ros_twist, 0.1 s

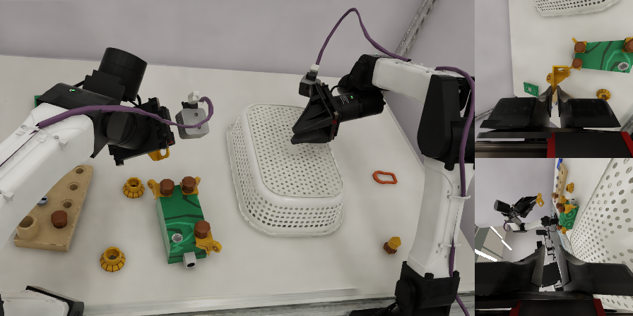R 337 -130 180, -10 96 -24, 8 -24 -97, 31. L 284 175 187, 53 -47 -70, -84 -21 -50, 11. Camera -249 190 731, 66 -24 -71, -15 -97 19

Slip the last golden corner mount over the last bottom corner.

right_twist: {linear: {x: 0.000, y: 0.000, z: 0.000}, angular: {x: 0.00, y: 0.00, z: 0.00}}
right_gripper: {position: 0.031}
left_twist: {linear: {x: -0.003, y: -0.271, z: 0.032}, angular: {x: -0.70, y: -0.64, z: -0.32}}
left_gripper: {position: 0.000}
